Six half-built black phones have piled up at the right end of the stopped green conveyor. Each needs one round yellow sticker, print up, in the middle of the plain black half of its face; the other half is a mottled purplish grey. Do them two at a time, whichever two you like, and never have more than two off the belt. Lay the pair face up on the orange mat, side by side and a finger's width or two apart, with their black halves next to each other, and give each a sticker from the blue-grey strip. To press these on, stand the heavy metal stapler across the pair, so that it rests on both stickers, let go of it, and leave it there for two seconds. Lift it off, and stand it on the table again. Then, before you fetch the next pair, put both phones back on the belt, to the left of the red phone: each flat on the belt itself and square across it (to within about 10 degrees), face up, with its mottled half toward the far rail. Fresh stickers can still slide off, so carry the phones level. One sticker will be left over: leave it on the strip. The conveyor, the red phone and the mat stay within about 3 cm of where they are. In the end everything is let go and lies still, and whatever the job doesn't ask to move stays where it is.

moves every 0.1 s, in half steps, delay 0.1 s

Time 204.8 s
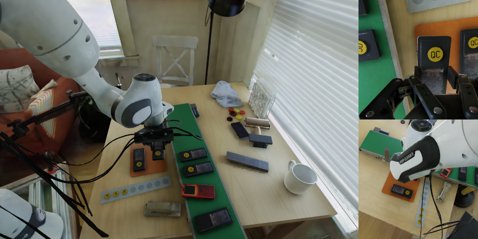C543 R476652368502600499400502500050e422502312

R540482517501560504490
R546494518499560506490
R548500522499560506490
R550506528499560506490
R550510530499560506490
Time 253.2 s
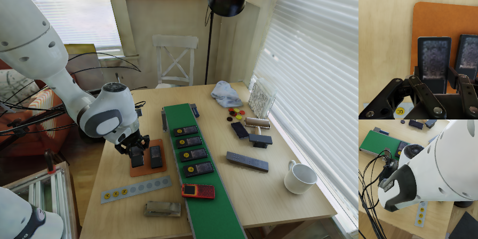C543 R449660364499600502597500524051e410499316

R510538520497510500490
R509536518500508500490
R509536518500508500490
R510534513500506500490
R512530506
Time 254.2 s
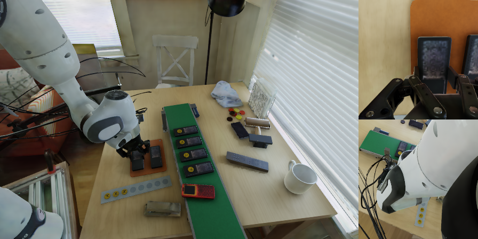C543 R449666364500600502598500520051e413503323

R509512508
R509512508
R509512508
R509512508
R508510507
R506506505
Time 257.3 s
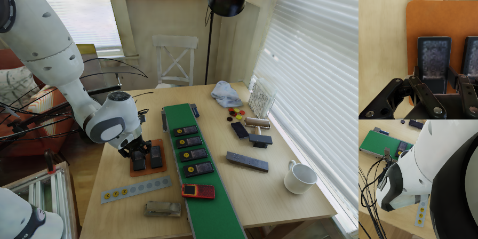C543 R450668365500600502598500519051e414505324

R500500500500500500510
hold
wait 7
R500488500
R500476500
R500460500
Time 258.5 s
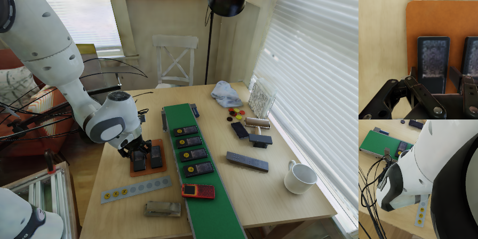C543 R450667365500600502598500519060e414504323

R499448498
R497456492497488500500
R493468488497476500500
R492482476497464500473
R494494465497454500473
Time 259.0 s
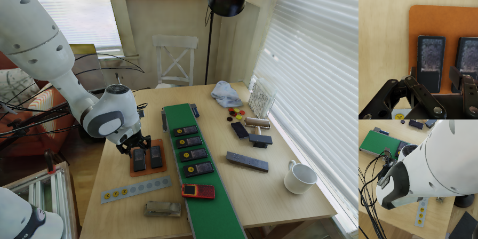C543 R450660365499600502596500527058e411500318

R494498455499450498476
R495498449499446498487
R496496451500446497500
R494496452502444496500
R494496455502444496500
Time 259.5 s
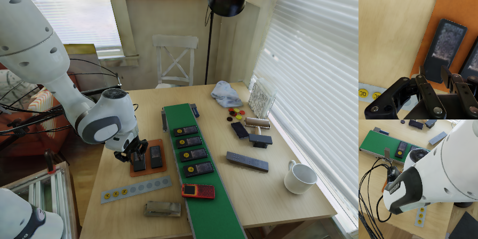C543 R449661355497600500583502556034e411499314

R492496456502444496500
R492496456502444496500
R492496456503446498500
R492494456503446498500
R493494458503446498500
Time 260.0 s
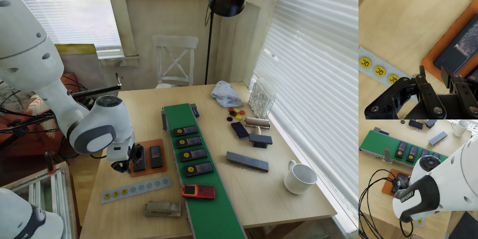C543 R447661346497600500560502580034e411497309

R493494458502444496500
R493494458502444496500
R492496459504444495500
R493496458505444496500
R493496458503444498500
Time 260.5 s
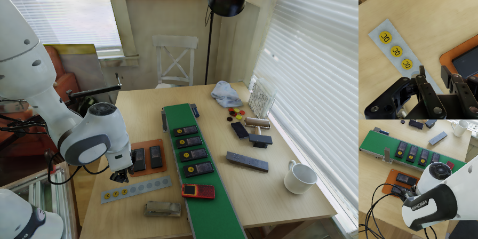C543 R445661336497600499529502596034e411496304

R495494456503446498500
R496500461503446498500
R495506466505446496500
R497506482504460495500
R500514490502468496500
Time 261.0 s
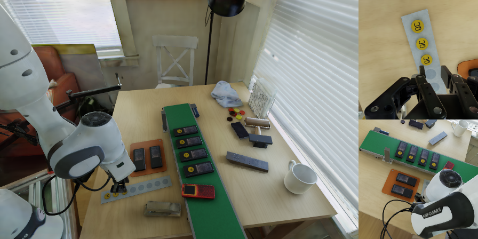C543 R444661328497600499497501600034e412495301

R502520496503474498500
R503526500503476498500
R503530500502480499500
R503526500502486499500
R500526503502490499500
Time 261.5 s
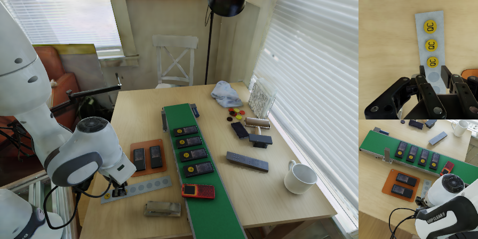C543 R443663326498600499485500599034e414496302

R498524507502494499500
R495524506
R495522506
R498518507
R500514507
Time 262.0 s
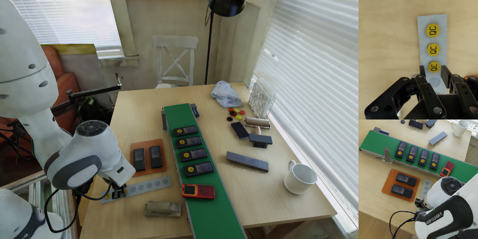C543 R442666326497600499483500599034e417498305

R502512506
R505510506
R504510505
R504508505
R504506505
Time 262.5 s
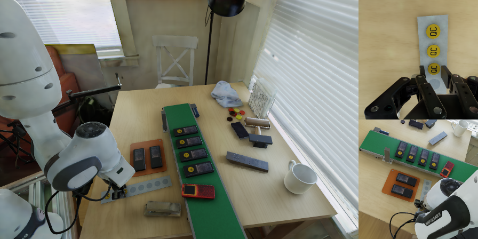C543 R442667326498600500482500598034e418499306

R504502505
R504500505
hold
hold
hold
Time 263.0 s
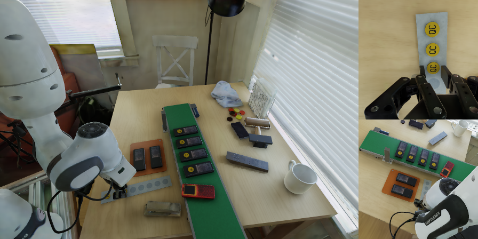C543 R442667327498600500482500598034e419499307

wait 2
R494504502
R492508503
R491512502
R493514500
R496512498
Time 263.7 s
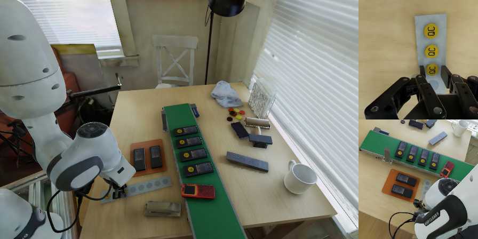C543 R441668327498600500482500598034e419500308

R498512497
R499508496
R501506494
R502504489
R499504486
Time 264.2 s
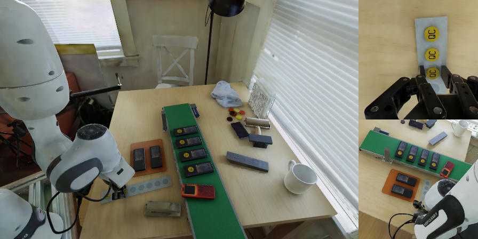C543 R441669327498600500482500598034e421501310

R497504480
R495504476
R492504476
R491504474
R490504473
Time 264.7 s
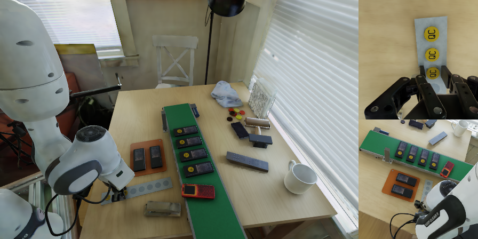C543 R441669325498600500484499599034e421501309

R491504472
R491504474
R490504480
R490504487
R491504492
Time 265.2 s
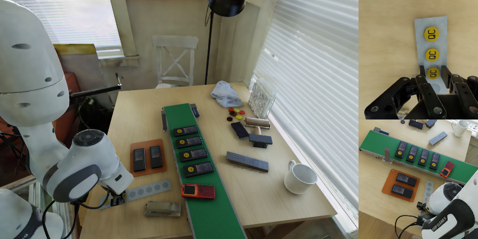C543 R441669321498600500482500598034e421501309

R491504494
R491504494
R491504494
R492504496
R494504495
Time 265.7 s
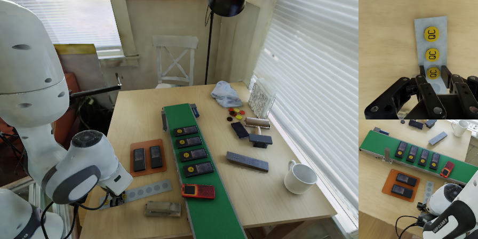C543 R441669321499600500482499598034e421501309

R495504496
R495504496
R495504496
R495504496498500501476
R495504496498500501476
R495504496498500501479
R493502498498498501489
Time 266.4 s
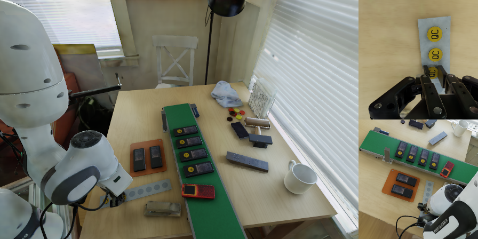C543 R441669321499600501483499599021e421501309

R493502498498498501489
R494502499498498501489
R497502500
R499502498
hold
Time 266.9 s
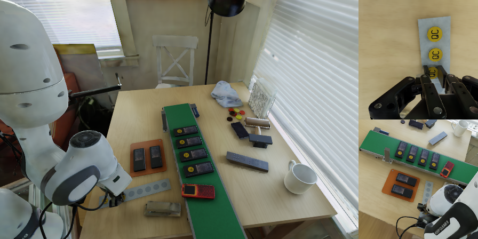C543 R440669321499600500482499598021e421501309

hold
R499490498
R499478498
R502460499
R510440503
R527434517
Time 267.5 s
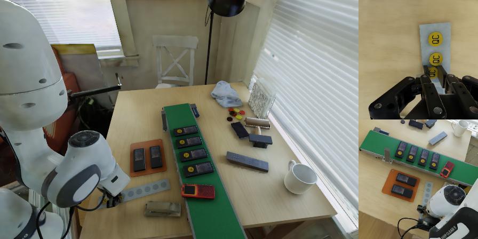C543 R437668320496600499481500598021e420500306

R546434525501502494490
R567446543500500493490
R573460555498496494490
R566470556498492497490
R565478564499492498490
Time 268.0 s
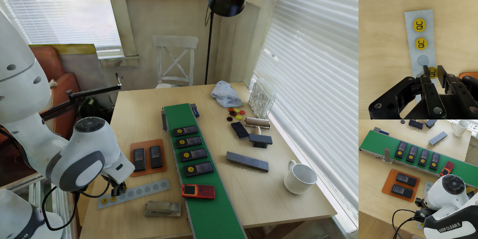C543 R444661329498600500482499598021e415496298

R568484564499492498490
R570490568499494498490
R558496554
R555498561498496501490e539516509
R554500570500496503490e541520512
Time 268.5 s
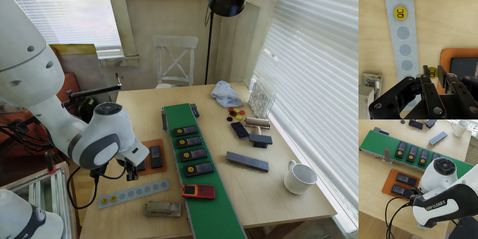C543 R454660340499600500479500598021e417497301

R562498581500496503490
R555496564
R555496564498498501490
R551496562
R550494560498498501490
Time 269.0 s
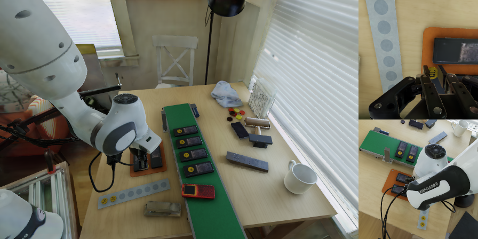C543 R462660351499600500477500597021e423500304

R540494555
R533500545
R526506538500498500490
R524508532
R522506526
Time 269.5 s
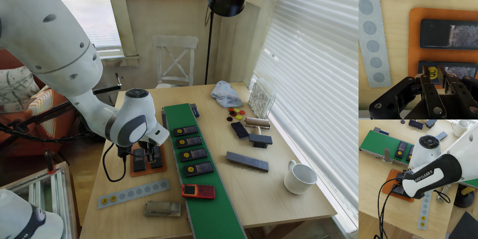C543 R467662359498600500476499597021e428504306

R523504521
R520502510
R516502501
R511502494
R509500496
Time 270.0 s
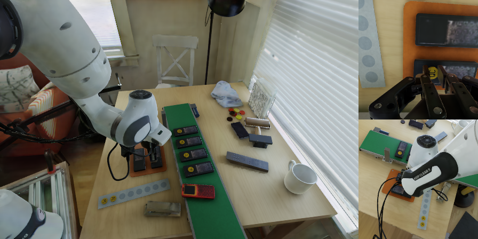C543 R468664359497600500476500597021e431506308

R510496500
R511492504
R512490506
R513488508
R512488506
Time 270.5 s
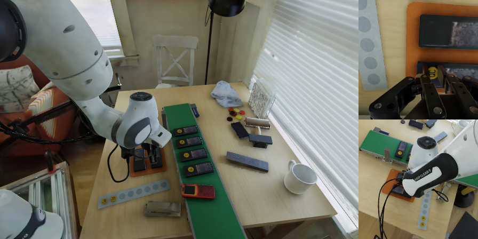C543 R468665359497600499476500597021e432506308

R508490504
R504492502
R502494499
R500494497
R500494497
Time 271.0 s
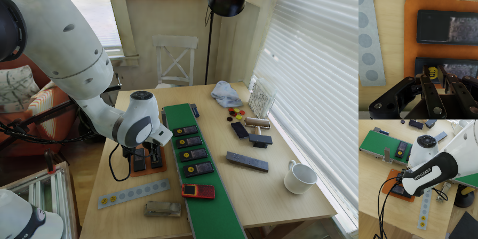C543 R470665360498600500476500597021e431506308

R500496497
R498496497
R496498495
R495500496
R495500496
R495500496
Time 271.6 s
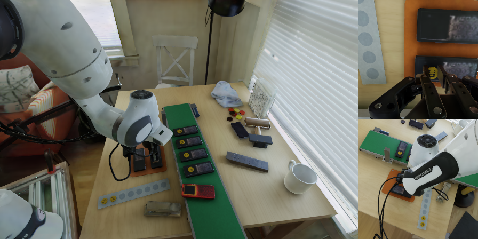C543 R470664360499600500476500597021e431506308

hold
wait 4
R507504502
R511510504
R508510501
R503510500
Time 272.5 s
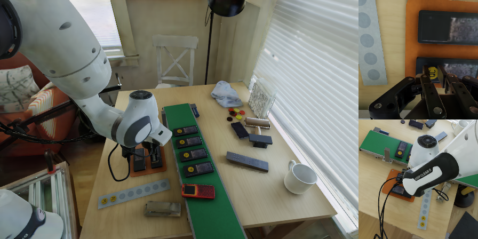C543 R470664359499600500476500597021e431506308

R502508503
R502508503
R502508503500498500514
R502508503500498500512
R502508503500498500512
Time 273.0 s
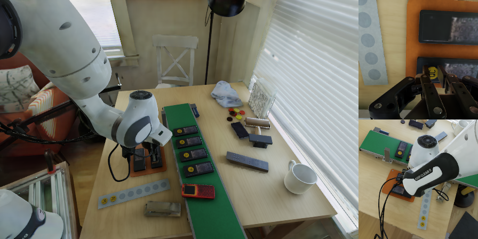C543 R470664359499600499475500597030e431506308

R502508503
R502508503
R502508503
R502508503
R502506506
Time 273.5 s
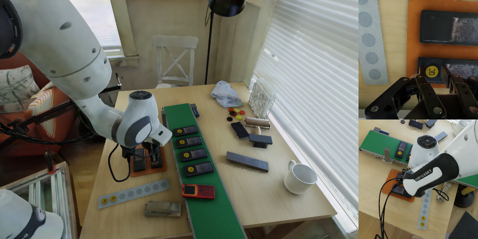C543 R470664359499600499475501597033e431506308

R502506506
R504504505
R504502505
R502488503
R501476502
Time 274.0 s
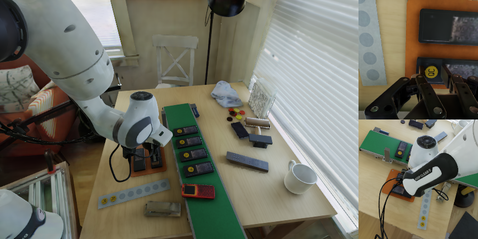C543 R470665359499600499475500597033e431506308

R500458500
R496442498
R485446484
R473454467
R450468440
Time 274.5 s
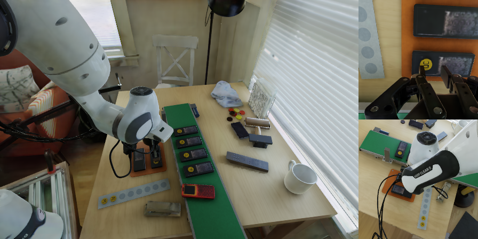C543 R471660361500600501476499597033e429504306

R433478420496498505500
R440480430
R438480426
R437478425
R436480423
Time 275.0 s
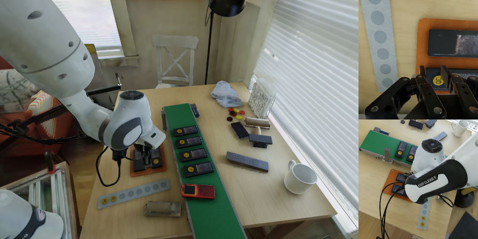C543 R462660351498600499476500597033e424500303

R431478417
R429478414
R433478416
R433480413
R433482410
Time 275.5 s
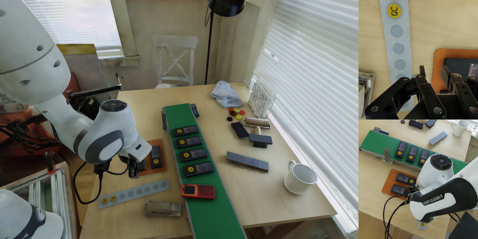C543 R450660339496600500476499597033e417497299

R437482412
R454490425496496495500
R461494434498496494500
R465504436501498494500
R462512436e531506457
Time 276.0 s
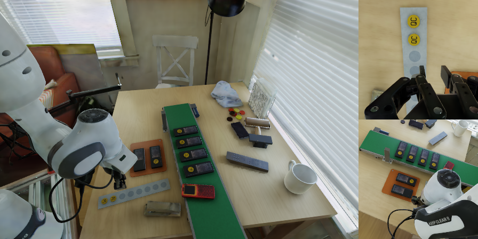C543 R441660330497600499473500596033e412495296

R466514443e534508465
R465520453e551516475
R470526463
R479526475
R490526487
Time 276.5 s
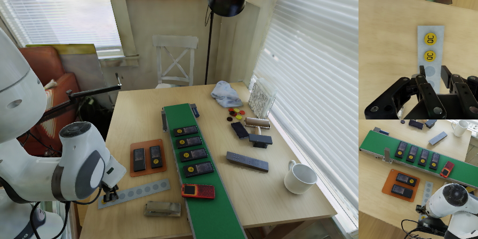C543 R436663320499600500474500597033e418496291

R495522496
R495518504
R494516505
R492516503
R494512502
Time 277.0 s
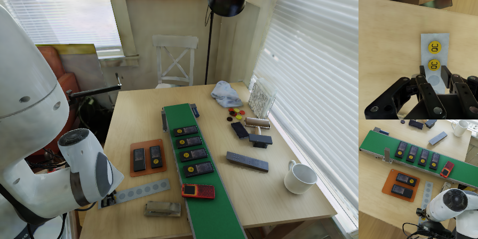C543 R433666319498600500475499597033e425500292

R498508504
R502504506
R505500506
R504500505
R504498502
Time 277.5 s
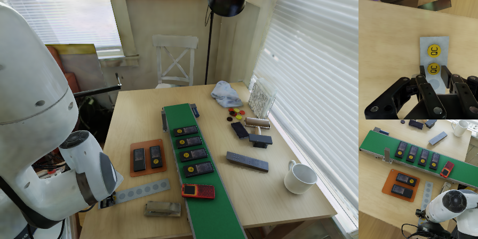C543 R433667320497600501475499597033e428501292

hold
R502498496
R502498496
R502498496
R502498496
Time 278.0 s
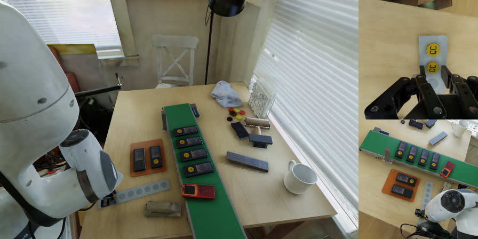C543 R433667320498600500475499597033e428501292

hold
hold
hold
hold
R496504501
R490508503
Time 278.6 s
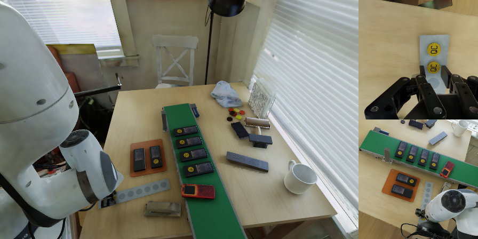C543 R433667320498600500475500597033e428501292

R492512503
R495514504
R498514504
R498514504
R498512504
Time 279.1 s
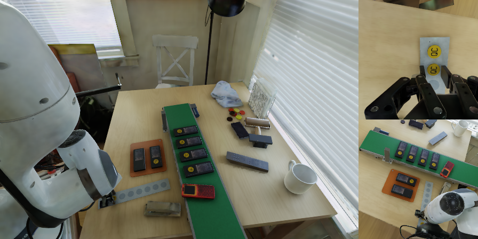C543 R432668320500600500475500597033e428501292

R496510505
R496510505
R496510505
R498508504
R498508504
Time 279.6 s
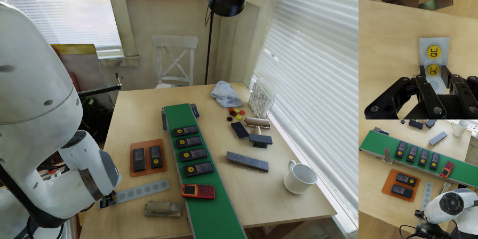C543 R432668320499600500475500597033e430502292

R498504501498500501477
R500502500500500500477
R500500500500500500479
R497502500498500501489
R497502500498500501489
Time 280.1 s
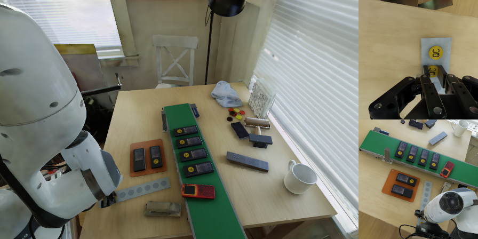C543 R433669320499600500475500597021e430502292

R497502500498500501489
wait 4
R497490500
R497478500
R503458510498502501490
R508438521500506500490
R523434545502510496490e366440510
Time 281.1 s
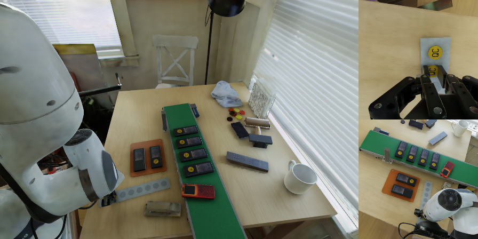C543 R432668322495600498478501598021e427501293

R538432561504514492490e363444517
R536440555503510490490e379452515
R542450566503510490490e410466517
R548460574503512490490
R549472566500510493490
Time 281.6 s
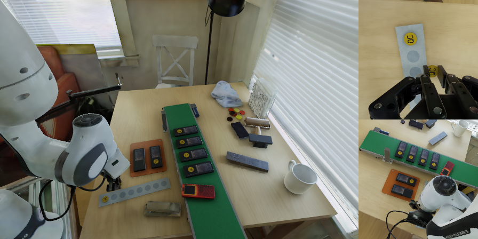C543 R437662335495600500487499599021e418497297

R556482563498510494490
R562488566499512496490
R557492567500514497490
R549496573499516498490
R541498572500516500490
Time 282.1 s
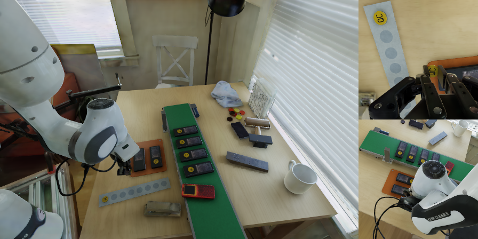C543 R446660346498600500494500600021e418497300

R536498565500514500490
R527498550500512500490
R523504538499512498490
R520508530499512498490
R519510523499510498490
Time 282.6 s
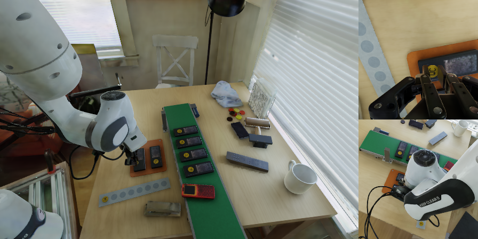C543 R450661356497600501501499600021e423500303

R520510517499508498490
R521508512498506497490
R520508500
R517508493
R515508486
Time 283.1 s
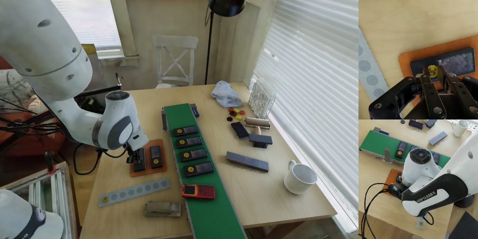C543 R450663358496600500505500600021e426502305

R514504489
R514500495
R513496500
R514494502
R515492504
